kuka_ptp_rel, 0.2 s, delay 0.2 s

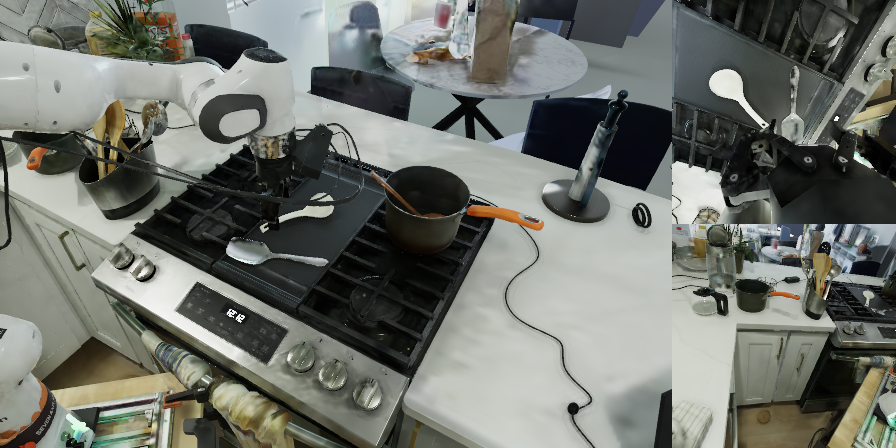R joints -13 6 -52 -108 7 112 -140, 510 270 180, 0 0 -100, -29 -96 0, 88. Camera 521 -475 820, 11 73 -67, 99 -14 0

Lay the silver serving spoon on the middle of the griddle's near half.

END
